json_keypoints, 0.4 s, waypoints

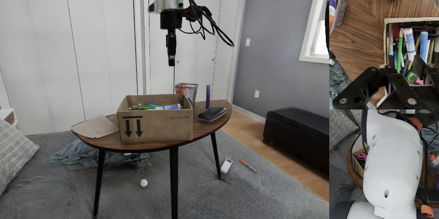R 652 204 228, 0 0 -100, -87 50 0, 36. Camera 27 603 285, 82 -48 -30, -51 -86 -2
{"arm": {"points": [652.2, 204.6, 348.1, 676.2, 190.5, 228.1, 627.9, 218.1, 228.1]}}

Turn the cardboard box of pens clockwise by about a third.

{"arm": {"points": [694.7, 237.9, 299.9, 718.9, 224.1, 179.9, 670.7, 251.2, 179.8]}}
